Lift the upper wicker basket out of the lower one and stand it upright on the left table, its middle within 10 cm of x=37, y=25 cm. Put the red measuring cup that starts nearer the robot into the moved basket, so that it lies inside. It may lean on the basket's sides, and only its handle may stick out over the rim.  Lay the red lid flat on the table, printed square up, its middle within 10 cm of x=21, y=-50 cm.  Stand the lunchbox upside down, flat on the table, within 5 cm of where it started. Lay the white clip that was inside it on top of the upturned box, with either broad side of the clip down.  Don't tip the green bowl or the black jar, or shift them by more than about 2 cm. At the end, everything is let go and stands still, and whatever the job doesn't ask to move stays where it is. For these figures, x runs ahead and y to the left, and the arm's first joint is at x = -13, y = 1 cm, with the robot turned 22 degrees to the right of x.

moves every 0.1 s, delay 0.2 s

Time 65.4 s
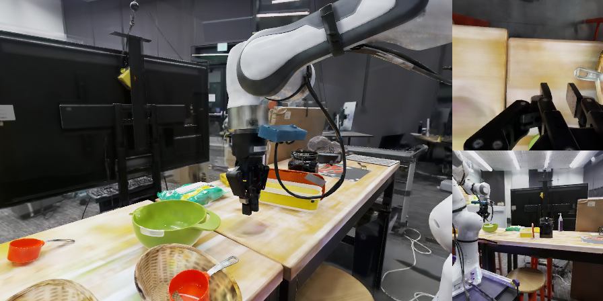C512 R514562377503599486431492428024e612474322

R523509536500530502506
R523509536500530502500
R524509536500531502500
R524509537499531502500
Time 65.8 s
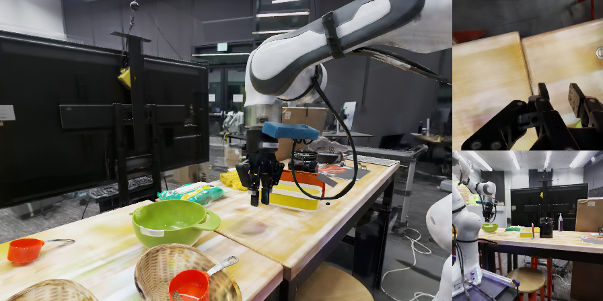C512 R519562385498599484416490447029e613474320

R524509537499531502500
R524509537499531502500
R524510536499531502500
R525510536499531502500
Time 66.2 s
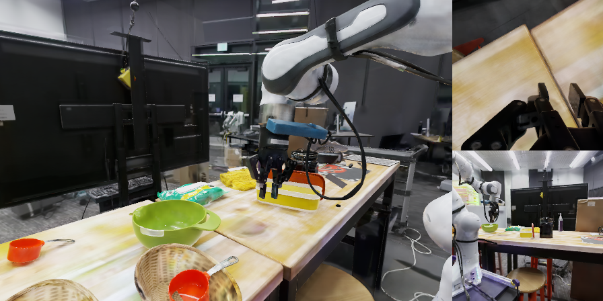C512 R526561394491598484405487473030e613475318

R525510536499531501500
R525510536499531501500
R525509536498531501505
R525509536498531501500
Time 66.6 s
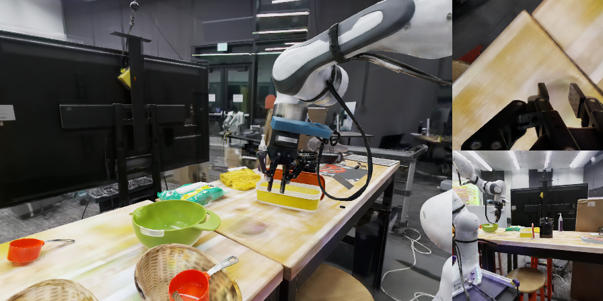C512 R532561404484598485401484501030e612476316

R526510536498531501500
R526510536498531501500
R526510536498531502500
R526510536498531502500
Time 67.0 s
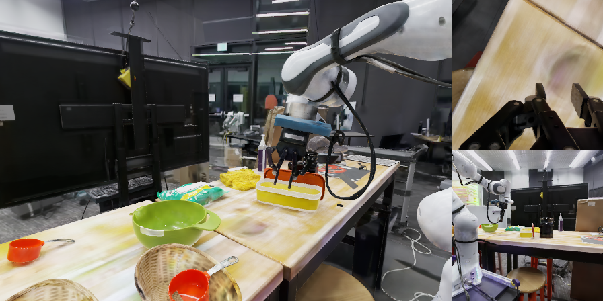C512 R539560414478597488406482529035e610476316

R526510536497531501500
R526510536497531501500
R525510536497531501500
R525511536497531501500
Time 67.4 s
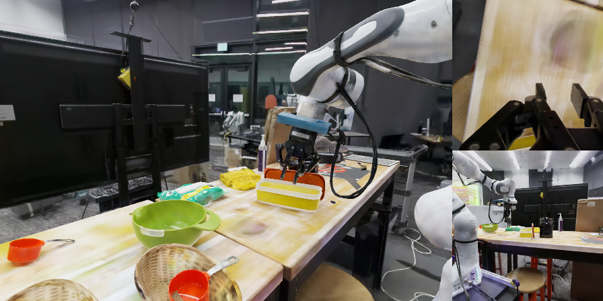C512 R546560423473596493419481555035e608476317

R525512536496531502500
R525512536496531502500
R526513537496531502505
R526513538496531502505
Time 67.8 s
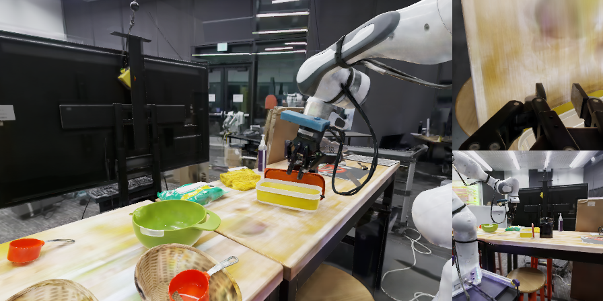C512 R552559433469595500438480576035e605476318

R525513538495530502500
R525513538495530502500
R524512538495530502500
R523510540495530503500
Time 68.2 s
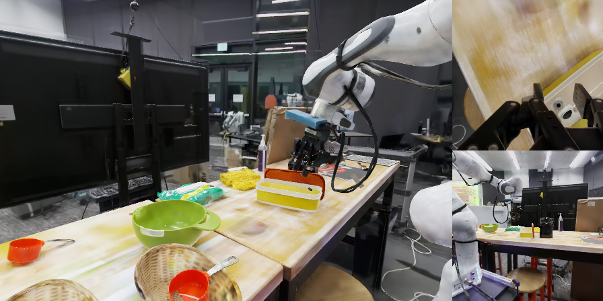C512 R560559442468595506463481591040e603475321

R522509540495530503500
R522510541495530503500
R522510541495530503500
R522511541495530502500
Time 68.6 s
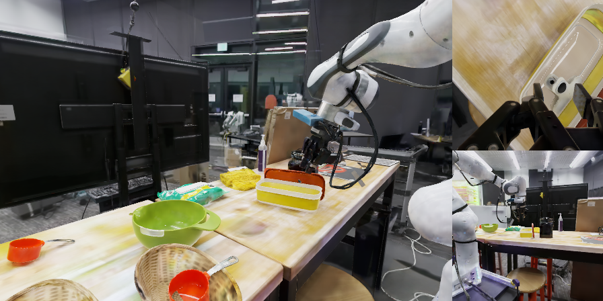C512 R567559451468594513490483598040e602474325

R515511532496522501500
R514512530496520501500
R514512528497519501500
R515512528497519500500
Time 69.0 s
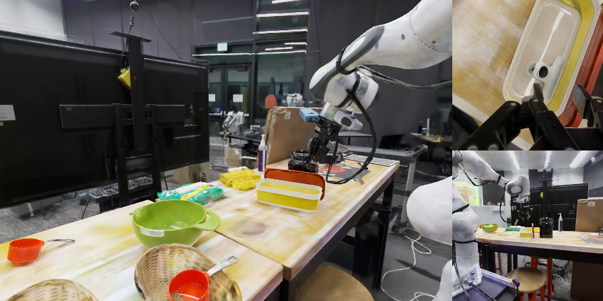C512 R573558460469593519517486598040e600473330

R513512522497515500500
R512512521497513499500
R511512519497512499500
R511512519497511499500
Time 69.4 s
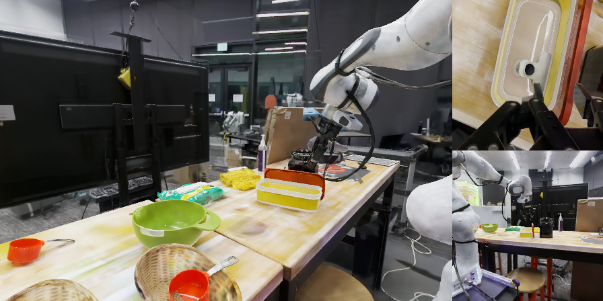C512 R575558464469593522530488594040e600473332

R511513519497510499500
R511513519497510499500
R511513518497510499500
R511513518497510499500
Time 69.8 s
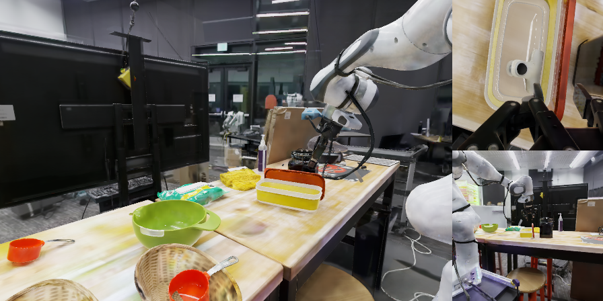C512 R577558467471593523539489592040e600472334

R509512515498508498500
R507512513498505498500
R505513511498504498500
R505513510498503498500
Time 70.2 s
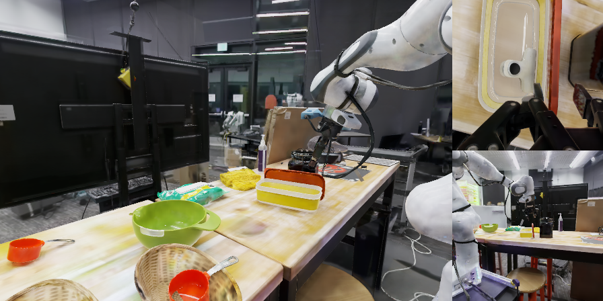C512 R579558469472593524544490589040e600472336

R505513510498503499500
R505513510499503499500
R504511509
R502508506
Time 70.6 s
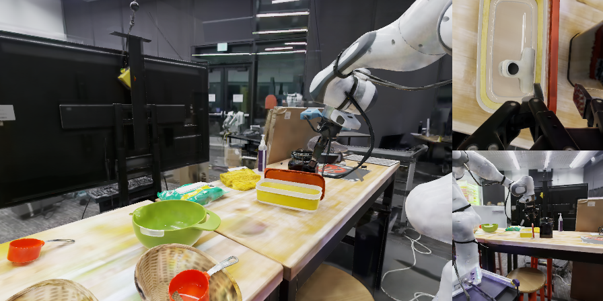C512 R579558470473593524546490588040e600472337

R501504503
hold
R500498500
R500498499
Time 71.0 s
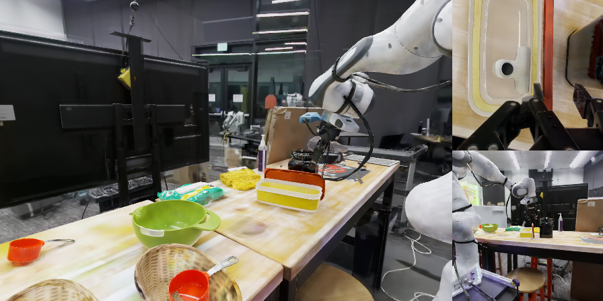C512 R580561472473593524547491588040e601472340

R500498498
R501499498
R501499497
R501499497
R501499497
R501499497
R501500497
R501501497
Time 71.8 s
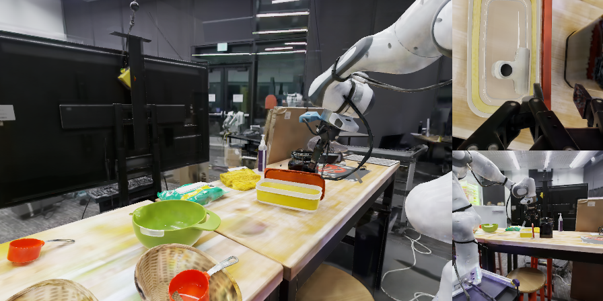C512 R580561473473593524547491588040e601472340

R501502497
R501502497
R500502498
hold
